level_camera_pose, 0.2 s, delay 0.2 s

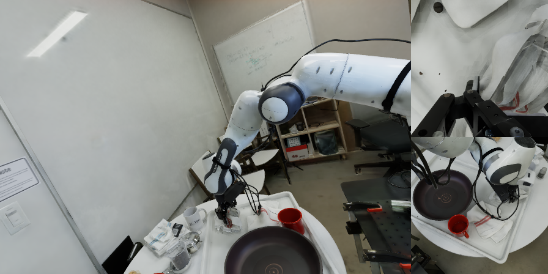R -92 616 861, -1 100 0, -67 -1 -74, 67. Camera 649, -8 21 97, 94 34 0
R477654465499600500433499426067

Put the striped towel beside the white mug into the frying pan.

R479657465500600499433500426017
